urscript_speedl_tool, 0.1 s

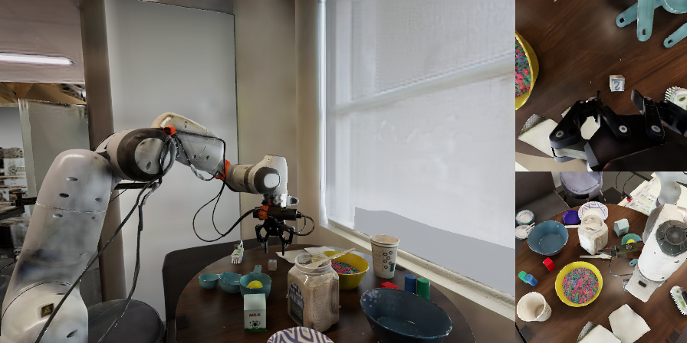R 54 356 881, -1 100 -1, -97 -1 23, 59. Camera 416, 0 7 100, 100 2 0

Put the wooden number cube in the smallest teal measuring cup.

speedl(in_tool([-0.003, -0.002, 0.057, 0.03, 0.03, 0.00]), a=5)
rq_move(86)
